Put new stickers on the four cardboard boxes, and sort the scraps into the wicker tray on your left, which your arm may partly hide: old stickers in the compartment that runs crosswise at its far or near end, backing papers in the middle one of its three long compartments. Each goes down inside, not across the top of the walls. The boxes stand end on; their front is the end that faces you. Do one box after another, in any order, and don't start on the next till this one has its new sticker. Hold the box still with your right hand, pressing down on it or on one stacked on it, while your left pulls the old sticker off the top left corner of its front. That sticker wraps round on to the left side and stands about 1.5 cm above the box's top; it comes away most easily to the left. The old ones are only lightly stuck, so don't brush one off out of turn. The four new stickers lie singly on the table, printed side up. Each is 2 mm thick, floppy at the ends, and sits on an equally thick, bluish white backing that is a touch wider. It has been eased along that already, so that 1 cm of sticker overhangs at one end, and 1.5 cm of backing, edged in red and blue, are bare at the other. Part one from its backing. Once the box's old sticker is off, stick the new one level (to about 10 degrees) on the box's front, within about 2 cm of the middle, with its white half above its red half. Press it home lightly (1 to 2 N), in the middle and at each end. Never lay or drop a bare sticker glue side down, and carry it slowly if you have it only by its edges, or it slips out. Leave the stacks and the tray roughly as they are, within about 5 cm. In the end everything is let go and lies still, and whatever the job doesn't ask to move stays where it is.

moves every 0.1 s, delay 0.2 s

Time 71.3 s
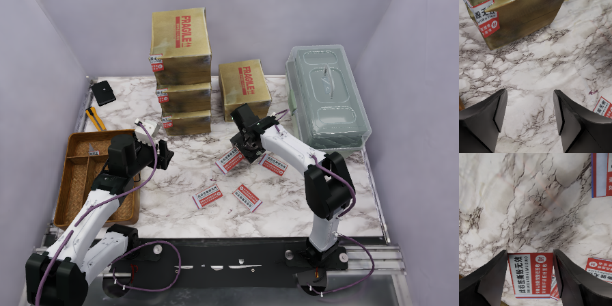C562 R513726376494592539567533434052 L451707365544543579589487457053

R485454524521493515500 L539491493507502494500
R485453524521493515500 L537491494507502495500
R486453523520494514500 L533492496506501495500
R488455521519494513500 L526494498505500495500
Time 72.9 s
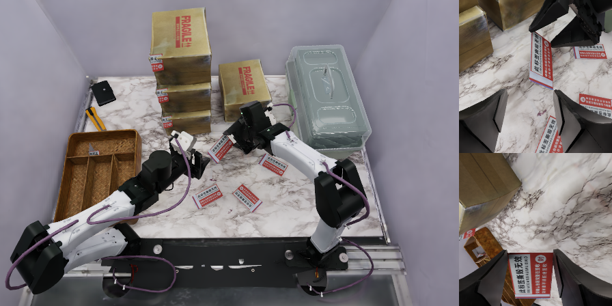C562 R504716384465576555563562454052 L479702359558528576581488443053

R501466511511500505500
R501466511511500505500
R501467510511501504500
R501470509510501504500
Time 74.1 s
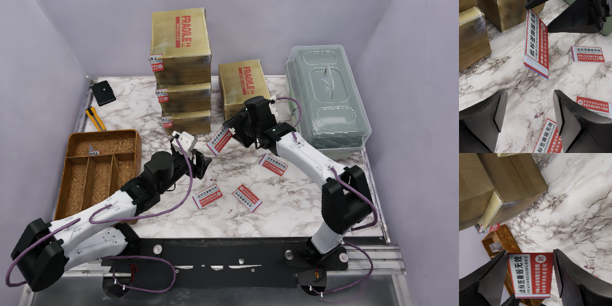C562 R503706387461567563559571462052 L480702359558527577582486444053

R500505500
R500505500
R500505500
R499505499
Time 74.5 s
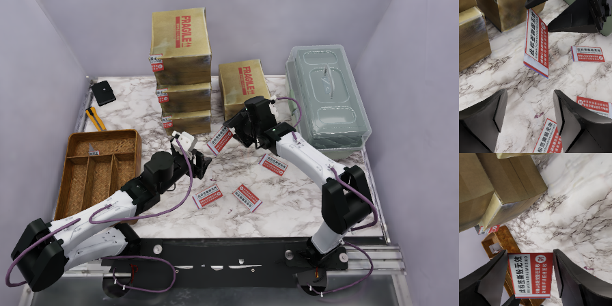C562 R503706387461567564559571461052 L480702359558527577582486444053

R500503499
hold
hold
hold
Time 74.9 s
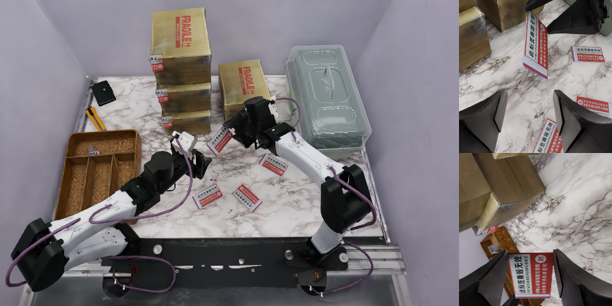C562 R503707387462567563559570461052 L480702359558527577582486444053

L500501500498501497500
L500502501496501493500
L502504502492502487500
L503505503488502481500
L505505504486503476500
L508502503485504473500
L510500502485505472500
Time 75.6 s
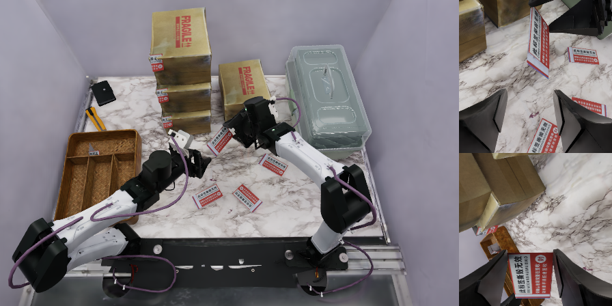C562 R503707387462567563559570461052 L479705360559527576580471447053

L511496501486505471500
L511494501487505471500
L511493502488505472500
L512490504492505478500
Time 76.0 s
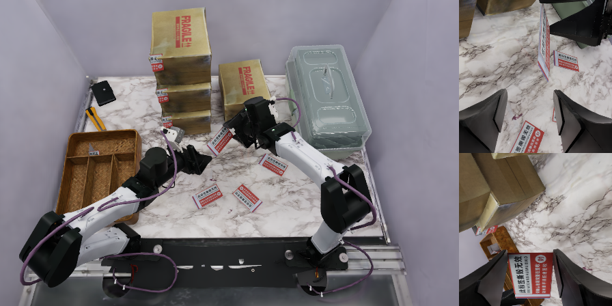C562 R503707387462568563559570461052 L480708362565524572570445454053

L512487504496504484500
L512485504499504489500
L510484505501503492500
L510485507502503494500
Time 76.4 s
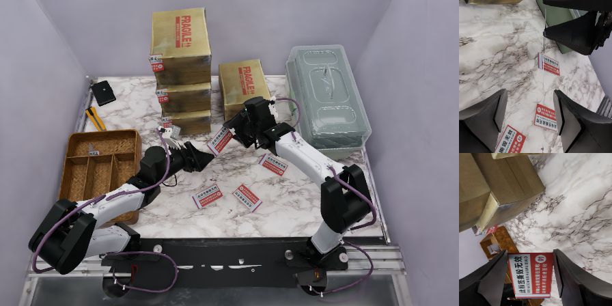C562 R503707387462568563559570461052 L483709363570520569560431460053

L510484509503503495500
L510482509504503496500
L508481507504502496500
L506482504504502497500
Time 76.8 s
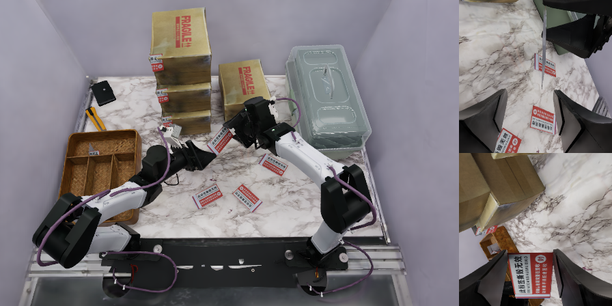C562 R503707387462568563559570461052 L484710364570520568558429461053

L505484503504502497500
L504484504504502497500
L504484504504502497500
L504485503503502497500
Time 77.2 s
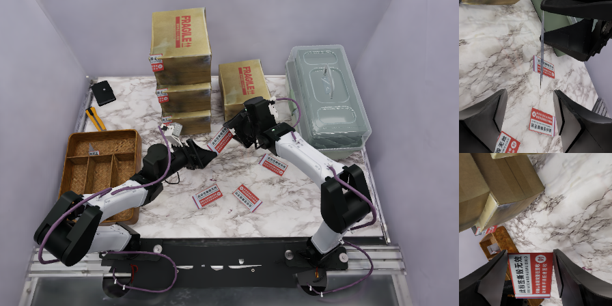C562 R504707387462568563560570461052 L484709365570519568558429460053

L503490501502502498500
L501496500
hold
hold
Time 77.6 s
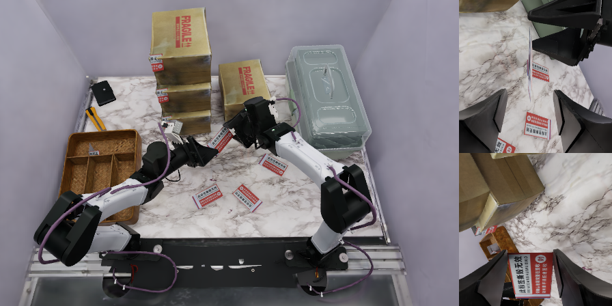C562 R504707387462568563560570461052 L486705366572516567555429457053

hold
hold
hold
hold
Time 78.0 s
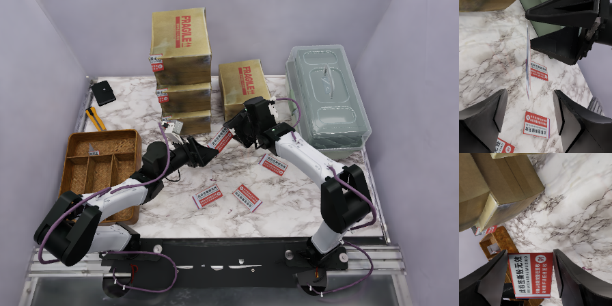C562 R504707387462568563560570461052 L486705365573516567555429457053

hold
hold
L500500500500499500460
L500500500500499500460
L500500500500499500460
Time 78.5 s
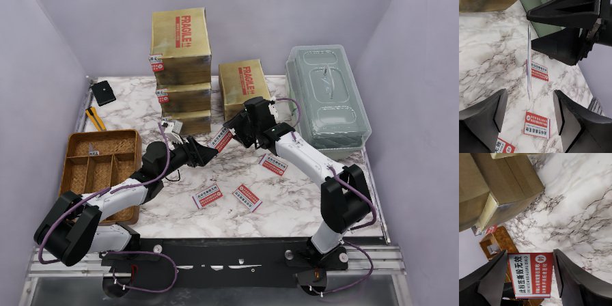C562 R504707387462568563560570461052 L486705366573516567555429457042

L500500500500499500485
L500500500500500500492
hold
L499500498
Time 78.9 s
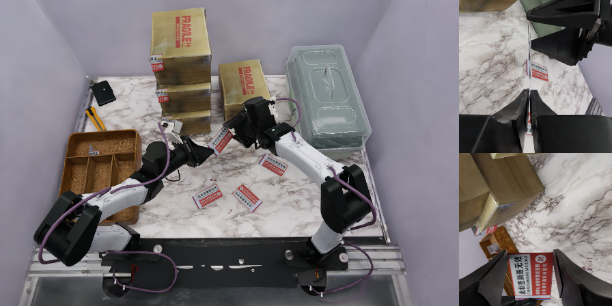C562 R504707387462568563560570461052 L486705366573516567555428457000

L498501498
L496502496
L493504495
L488507491
L483511488
L477515482
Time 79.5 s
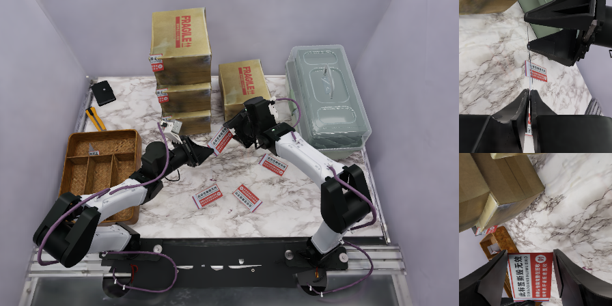C562 R503707387462568563559570460052 L485704365572514567555429456000

L474517477
R501500501 L469516473498500503500
R502501502502502499500 L465515472497500504500
R505502505505506501500 L462510474494498508500
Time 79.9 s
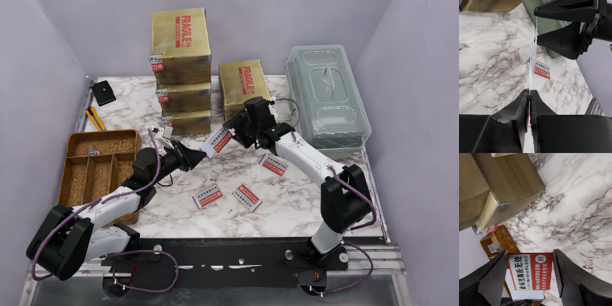C562 R503707386461568562559570460052 L477705361571513570555428457000

R507503507508510503500 L459512477491496512500
R506499509510511505500 L464519479487496514500
R506490514514514507500 L464522480485496515500
R506484519517516509500 L462521481484495516500
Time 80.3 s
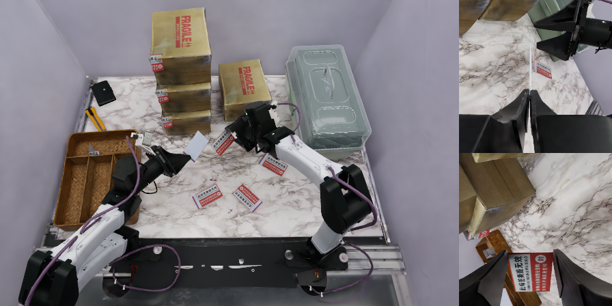C562 R507713385466569564558569457052 L464699355565511575560431459000

R505483518518516509500 L464521482484495515500
R504484518518516510500 L463519480484496515500
R505484519519517510500 L462519478484496515500
R505484518518516510500 L464518478485497513500
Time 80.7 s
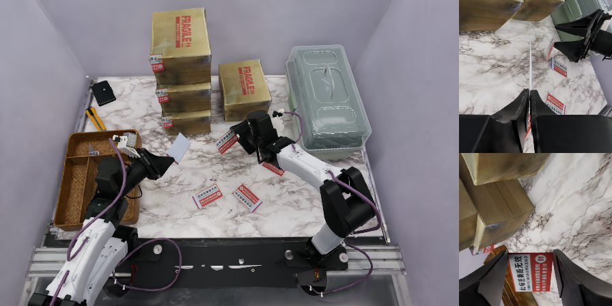C562 R510715388473560575550575457052 L452698353555523581571436471000

R507483519518517510500 L465517476485497513500
R507483519519517510500 L466517475485498512500
R507485518518516510500 L469515476486499511500
R509491518517517509500 L468515476487499511500
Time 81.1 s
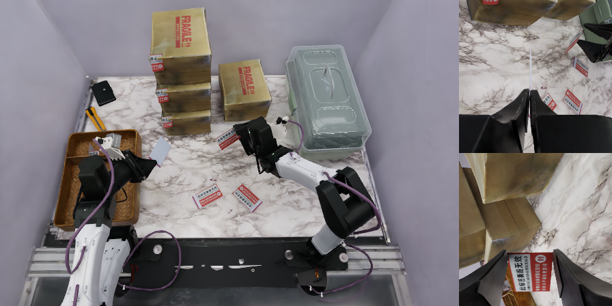C562 R513715391482549585540583461052 L438698350541536584581443486000

R510496518517518509500 L469517475487499510500
R509500517515517508500 L472517477487500508500
R511502515515517508500 L471517477487500508500
R512499516516517509500 L472516478488501508500
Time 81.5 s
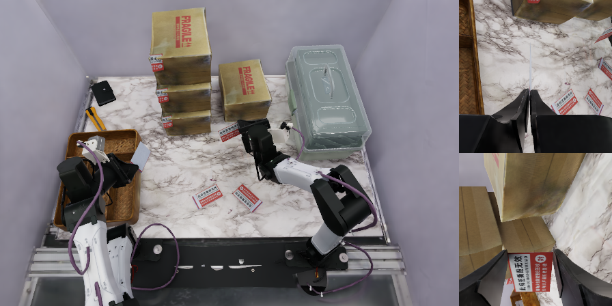C562 R516715394493536593530590467052 L424699345525547585588452500000

R512497515516516509500 L474515480490501507500
R513499515516517509500 L474515480490501507500
R514499515516517509500 L473515480491500507500
R514499514515516509500 L475513483492500506500
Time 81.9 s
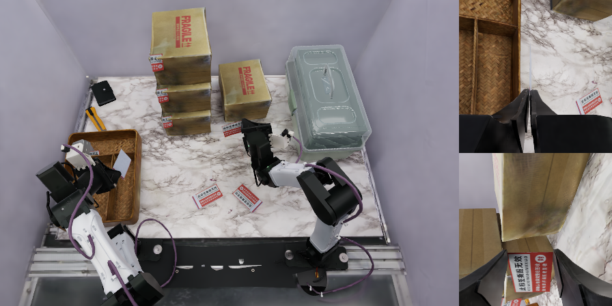C562 R520718398505526597521594474052 L412701341512556582592462512000

R517502514515516509500 L474514484492500506500
R520502515516517509500 L473515485493500506500
R519502515515516509500 L474514486493499505500
R520502517516516509500 L479513488494499504500
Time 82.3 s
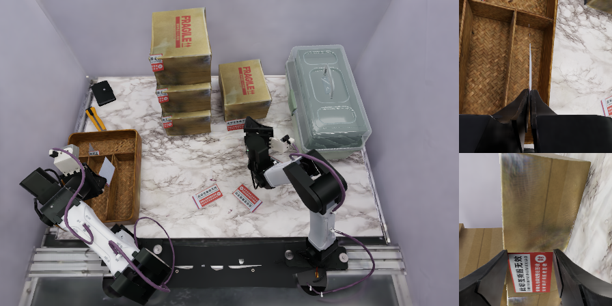C562 R525721401518515597513598482052 L400704337501563578594472521000

R521497520516515509500 L486511491495501503500
R522494522517514509500 L489509492496501503500
R518494517513511507500 L493507494497501502500
R512495515510508506500 L497506496
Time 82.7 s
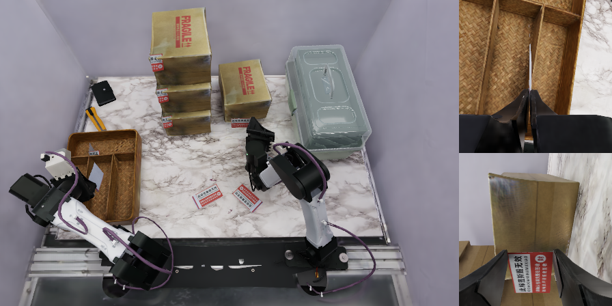C562 R530726405530507595507599491052 L394707334495565575594478526000

R507495514508506504500 L500505498498502499500
R504497515506504503500 L502505498498502498500
R504502514504503502500 L502505498498502498500
R503505513502502500500 L502505498498501497500
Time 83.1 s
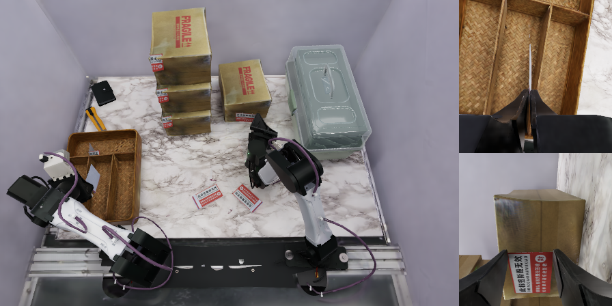C562 R532725409535501594502600498052 L392707333493566575595481526000

R500504513 L503503498499501497500
R499504512 L504502498
R499504511 L504501499
R499506511 L504499500
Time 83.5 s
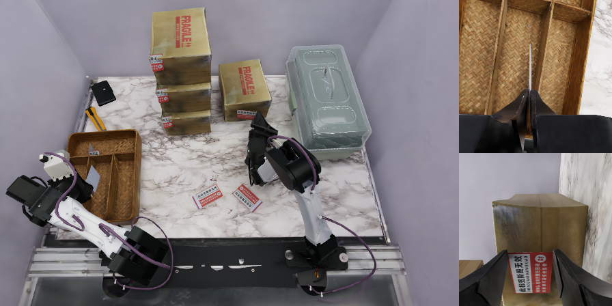C562 R533725411537500593501600500052 L392708333494567574595480526000

R499506509 L503499501
R499505508 L502499502
R498505506 L501498502
R498504506 L501498502
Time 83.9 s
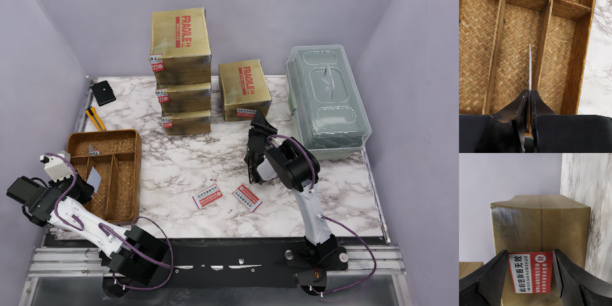C562 R533726412537500593501600500052 L393708332495568573594479526000

R498504506 L501498502
R499505506 L501498502
R499505504
R500504502
hold
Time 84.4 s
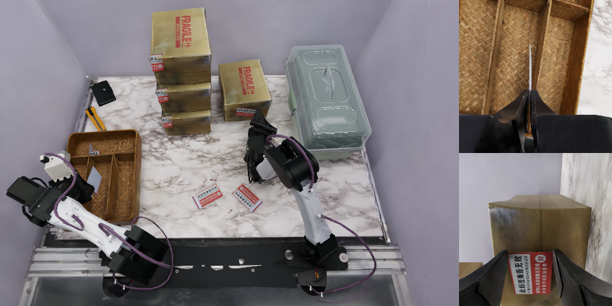C562 R533727414538500593501600500052 L393708333496567574594479525000

R499498501
R499497501
R499498501
hold
